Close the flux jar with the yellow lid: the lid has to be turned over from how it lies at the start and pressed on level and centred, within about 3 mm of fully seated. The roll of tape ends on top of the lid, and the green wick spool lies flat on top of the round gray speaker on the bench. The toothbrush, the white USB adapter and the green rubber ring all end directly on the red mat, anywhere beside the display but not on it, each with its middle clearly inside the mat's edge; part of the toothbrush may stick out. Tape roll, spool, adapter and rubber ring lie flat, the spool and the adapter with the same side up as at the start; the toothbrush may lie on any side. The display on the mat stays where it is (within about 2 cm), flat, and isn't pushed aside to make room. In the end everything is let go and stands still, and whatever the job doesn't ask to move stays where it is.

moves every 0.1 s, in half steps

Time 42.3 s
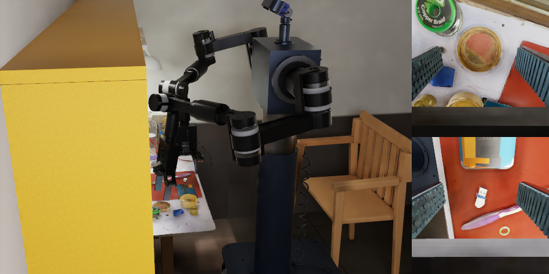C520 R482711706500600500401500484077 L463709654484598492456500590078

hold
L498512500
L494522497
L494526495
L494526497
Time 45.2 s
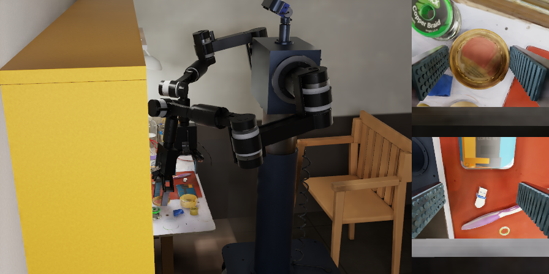C520 R482711706500600500401500484077 L461713653484598492455500590065

L498494500
hold
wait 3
R497494494492512499500 L502494502512490503500
R494488485486524498500 L505486507521480506500
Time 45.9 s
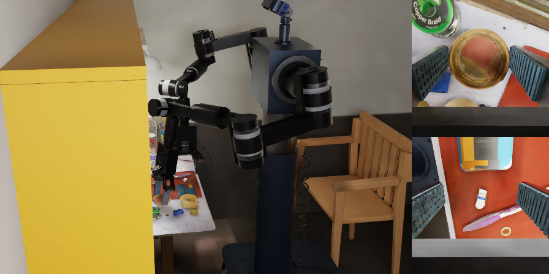C520 R482710705501600497400500490077 L462712654483598496451495587065

R492484485484528498500 L504484502523476507500
R494484483482528498500 L504484504525474507500
R492484483482528496500 L504484504525474507500
R492486485485528494500 L504484504526476505500
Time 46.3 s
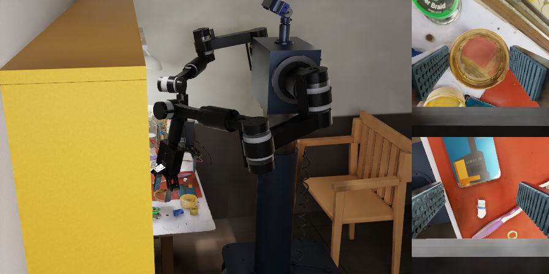C520 R480707701501599484401503512077 L463709655477597511436477573065

R492484485485526494500 L504484504526476503500
R492484483483526494500 L504484502526476501500
R492484483483528492500 L504484502526476501500
R494484483485528492500 L504484504528476501500
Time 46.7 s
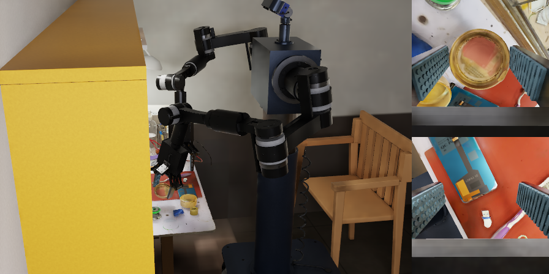C520 R479704698501596472406510531077 L463705657473593525425463555065

R494484483485526490500 L504484504528478499500
R492484485483526490500 L504484502528476497500
R492486485483526488500 L504484504528476497500
R494486483483526488500 L504484504528478497500
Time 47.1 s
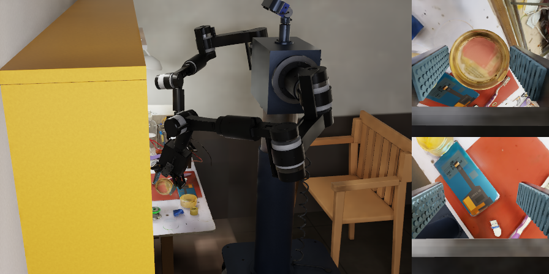C520 R477700694502592460414522547077 L464701659469586540417455533065

R494484483485526488500 L504484504529478495500
R494484485485524486500 L504486504529478493500
R492484483483524486500 L506486505529480491500
R492484483483526486500 L506484503529480491500
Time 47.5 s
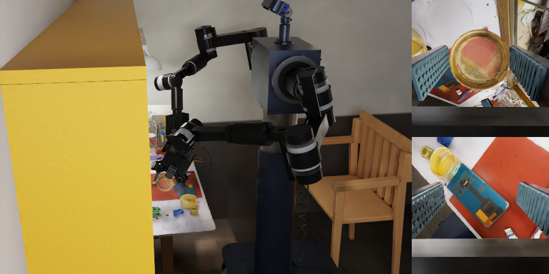C520 R475696690502586450427536559077 L465698660466578553411455510065

R494484485484524484500 L504484502529480491500
R494486485484524484500 L504484504529482489500
R494486483484524482500 L504484504529482489500
R494484483484522482500 L504484504530482487500
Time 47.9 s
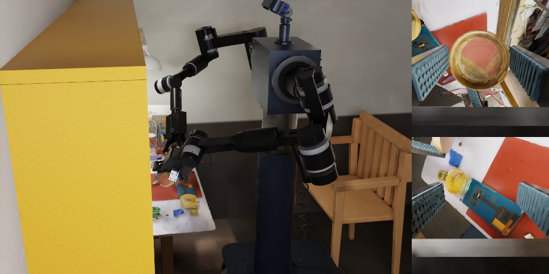C520 R474693687503579439444551565077 L466694662464568564408462489065

R492484483484522480500 L506484505530484487500
R494484485484522480500 L506484505530484487500
R496484483484522480500 L504486504530486485500
R494484483484520480500 L504486504530488485500
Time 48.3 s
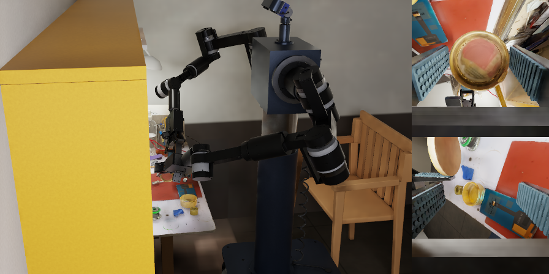C520 R473689683503571430463566565077 L468691664463556574407475473065

R494486483484518478500 L506486505528488485500
R492486483485520476500 L506486505528488485500
R492484485487520476500 L504484504530488483500
R494484485484518478500 L504484504532488481500
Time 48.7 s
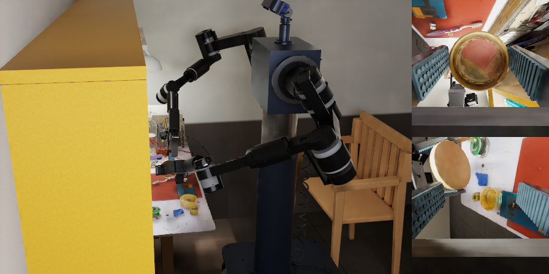C520 R471686679504562422484578561077 L468687665462543582408492462065

R494484483485516476500 L506484505530492481500
R494486483485516474500 L506484505530492481500
R492484483485516476500 L505484507530494481500
R496484483485516474500 L505484507532494480500
